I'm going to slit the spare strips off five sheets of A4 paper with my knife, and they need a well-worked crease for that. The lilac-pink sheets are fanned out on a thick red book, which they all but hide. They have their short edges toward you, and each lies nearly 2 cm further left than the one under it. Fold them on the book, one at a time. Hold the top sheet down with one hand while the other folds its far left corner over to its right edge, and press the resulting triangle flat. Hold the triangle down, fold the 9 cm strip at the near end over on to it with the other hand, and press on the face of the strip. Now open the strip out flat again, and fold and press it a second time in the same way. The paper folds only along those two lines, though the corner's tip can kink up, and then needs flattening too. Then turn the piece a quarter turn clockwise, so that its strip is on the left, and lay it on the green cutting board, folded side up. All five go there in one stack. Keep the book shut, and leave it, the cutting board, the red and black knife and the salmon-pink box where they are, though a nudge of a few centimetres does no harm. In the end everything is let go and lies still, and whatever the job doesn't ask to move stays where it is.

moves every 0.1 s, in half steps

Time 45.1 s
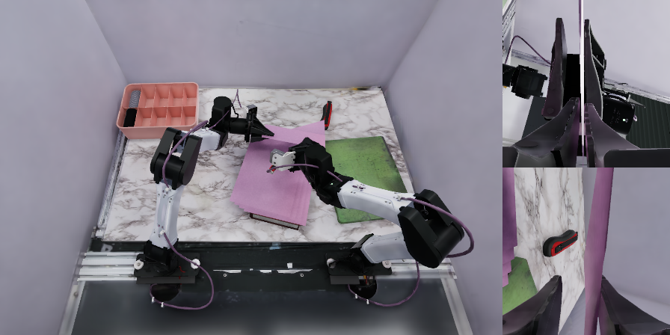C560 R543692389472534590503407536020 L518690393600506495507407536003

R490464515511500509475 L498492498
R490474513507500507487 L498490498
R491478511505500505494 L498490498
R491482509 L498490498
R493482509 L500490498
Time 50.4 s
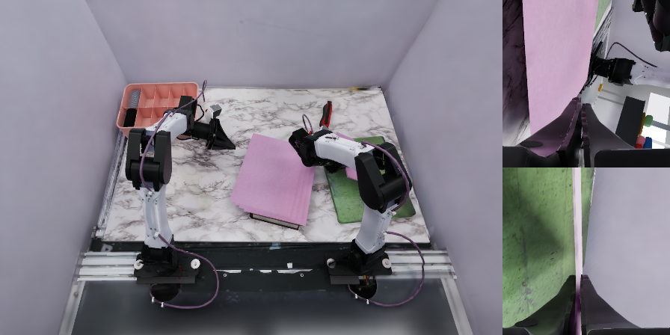C560 R587707377581546537545412514003 L485703390594535502535406503000

R531480475494508481498 L464540502499494510500
R525480479494504481498 L466540502497494510500
R524482481492502481498 L467540504497494510500
R524482481492502481498 L467538504497492510500
R524482481492502481498 L471536503497494508500
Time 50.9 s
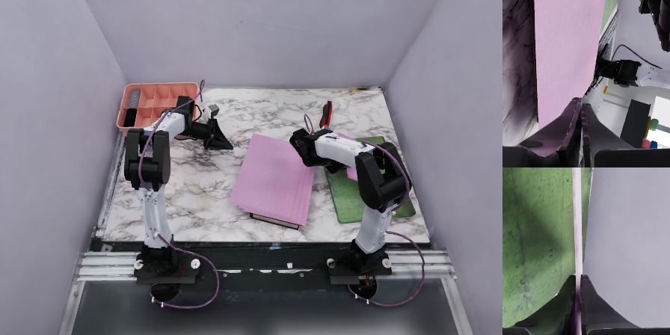C560 R588707376582545536544411513003 L482704390593538504538407502000

R522482482492502483498 L482532500495496505500
R520486486492502485498 L494524497
R513490489493500489498 L500518496
R507496493495500493498 L502514496
R502498496 L502514496
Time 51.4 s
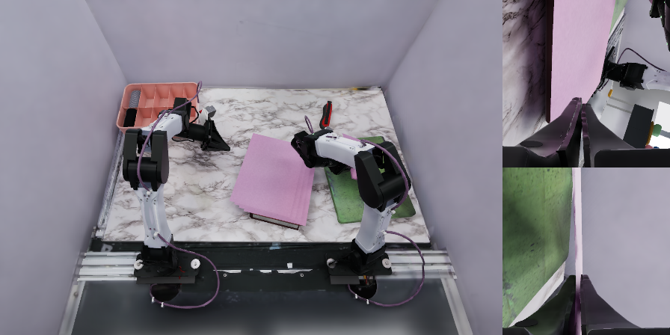C560 R590704375585540534537408515003 L480706391592540506540408502000

L504512496
L504510498
R498504500 L502504498
hold
R498504500 L502494502
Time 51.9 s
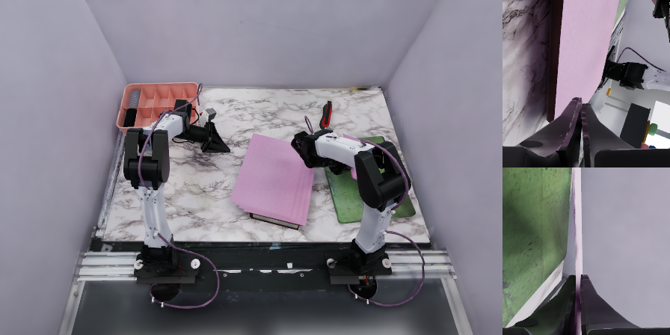C560 R591704375585540533537408516003 L480708390592540505540408505000

L502496502
L502494502
L500494502
L500496502
L502496502
L502496502
L502496502
L500496502
L500496502
R500524500500500504498 L500496502
R502544500499500506498 L502496502
R502564500497500508498 L500496502
R502572502495500507498 L500496502
R490562519498502516514 L500496502
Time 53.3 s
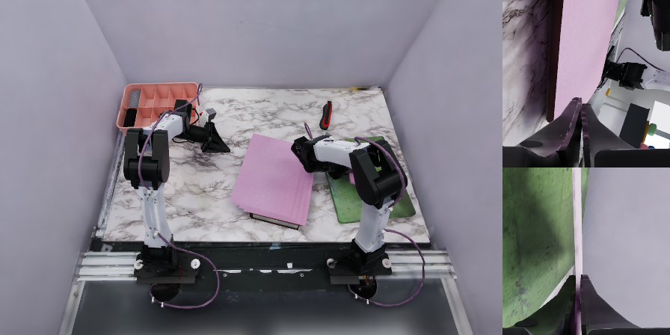C560 R591713374585542532538409517004 L480708390592540505540408505000

R478550534501502524512 L502496502
R474538529502506538521 L502496502
R473530523502508549511 L500496502
R476530515502510555517 L500496502
R477528509501510557509 L500496502
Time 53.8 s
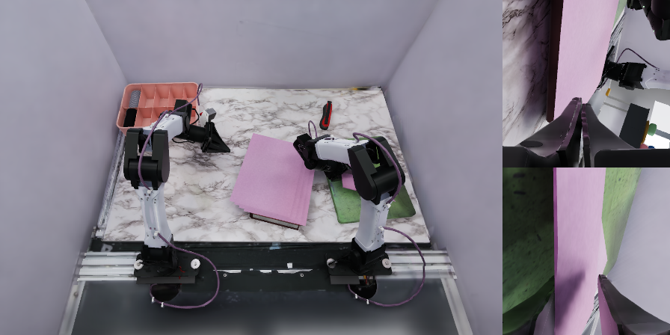C560 R590722375577558526556419517031 L480708390592540505540408505000

R463510504505506545506 L502496502
R450492500506502531500 L502496502
R442476493506500519500
R436462493506498515500
R443432491514506514500
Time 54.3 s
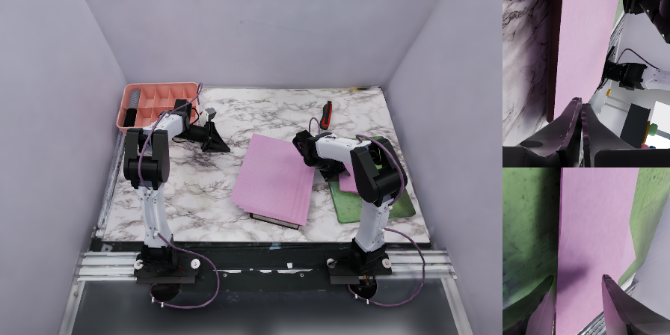C560 R583723374569568525566427514034 L480708390592540505540408504000

R455410487520516514500
R469414488521518512500
R458420481524508523500
R439436471522494533500
R422442465525484541500
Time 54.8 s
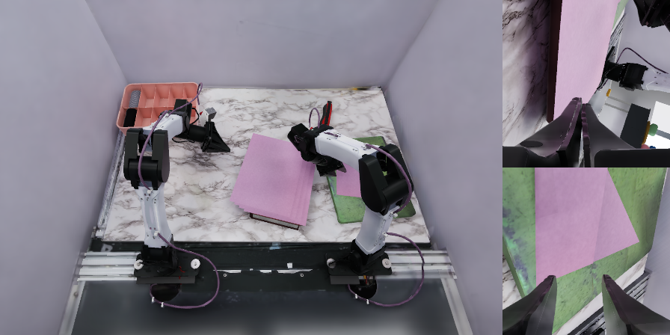C560 R576711372564571530574432503034 L480708390592540505540408504000

R414446462527480545500
R413452466527480545505
R411460471527482547505
R408464473527480547500
R407464473526480549500
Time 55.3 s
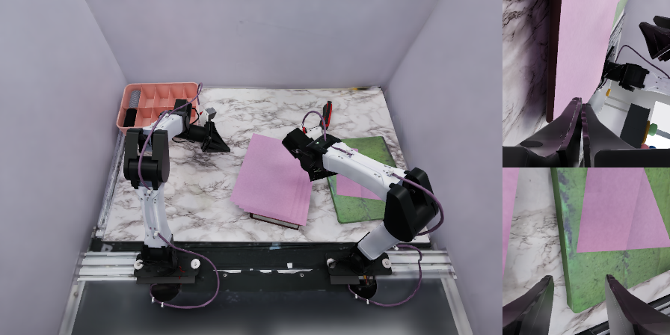C560 R562703365542577549587450505039 L480708390592540505539408504000

R407466473528480552500
R404468475528480552500
R404476477530480552500
R400478478530478552500
R398484480530478554500
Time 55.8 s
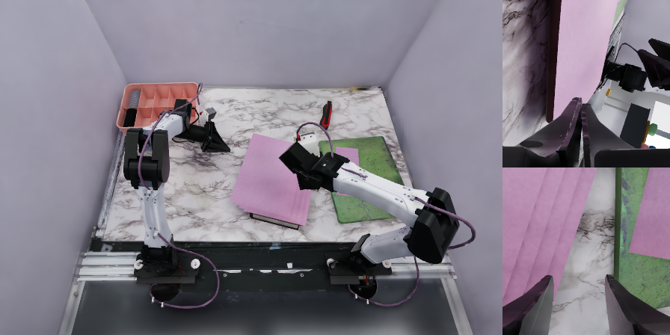C560 R549700360518576563594469510039 L480708390592540505539408504000

R395482482530478556500
R393484481531478558500 L509516495
R391482483531478558500 L519532490
R389480483533478560500 L530548485
R389476485533478560500 L535562476496498502500
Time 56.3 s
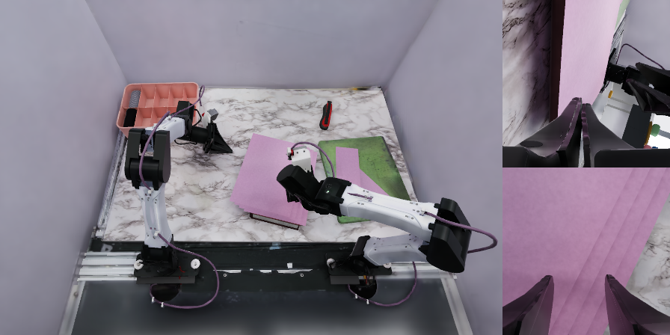C560 R535703354492567574597490521039 L482710390592539506539408503000

R389472485535480560500 L528570481
R393464487533482560500 L515572492
R412456496528488552500 L504560500
R435466504520494537500 L502564498
R456478511514498522500 L503564492495496505500
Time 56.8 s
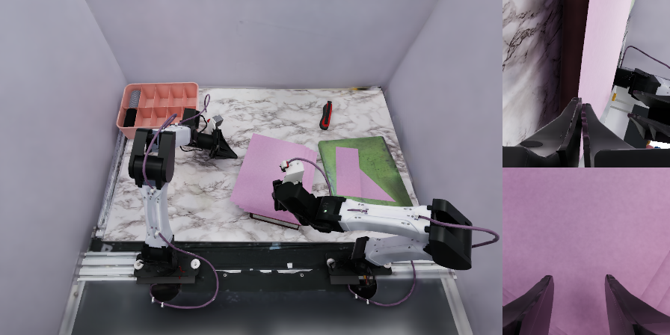C560 R522705350469552580595508531039 L486717389593537506537407501000

R469496508507498511500 L501564490493498505500
R477508503504498502500 L503562488493498505500
R480504500 L501554488493498505500
R482498500504496504500 L502544486493498505500
R482496500504496504500 L500536486493498505500
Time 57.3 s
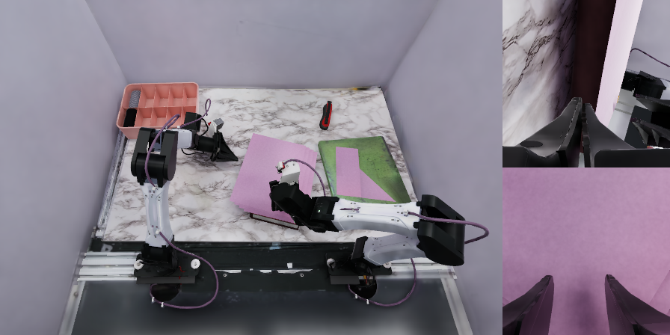C560 R520708351471553580595506531039 L487722389593537506537407501000

R482500500502496504500 L500534486493498507500
R482504500502496502500 L498534484491498507500
R482504500502496502500 L498534484491498507500
R480498500 L498532486491498507500
R480490502503496506500 L497526494495498505500
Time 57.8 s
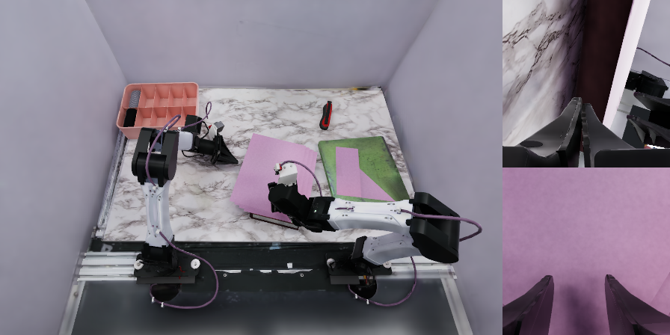C560 R521712351473556579595503531039 L487724388592538506538407504000

R480484502505496509500 L498514500
R480482502505496509500 L500504502
R480482502505496509500
R480482502505496509500
R482484500503498508500
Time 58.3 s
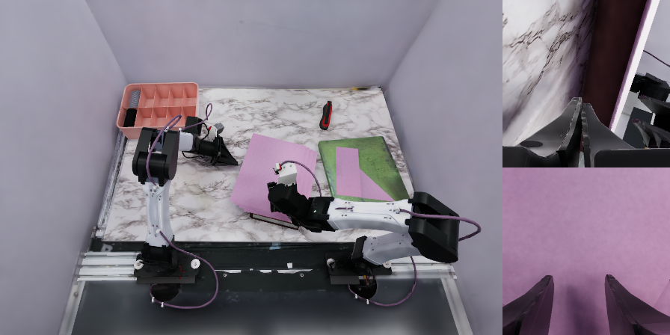C560 R520712351472555579595504531039 L487726387592540506540408505000

R486486500503498506500
R490490499
R494492501
R498494502
R500494502
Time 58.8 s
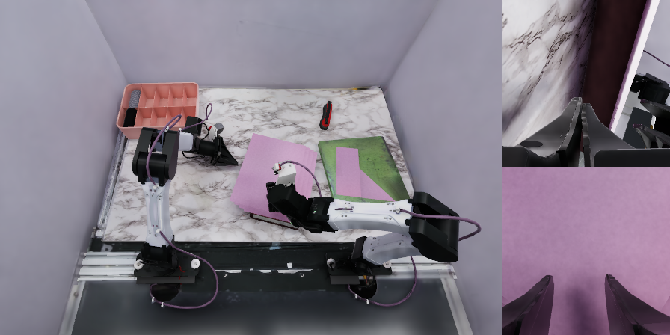C560 R518711351470553579595506532039 L487726388592540506540408505000

R500496502
R500496502
R500496502
R500496502
R500496502
R500496502
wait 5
R502516500497500494500 L525500491
R502532500495498487500 L550504482
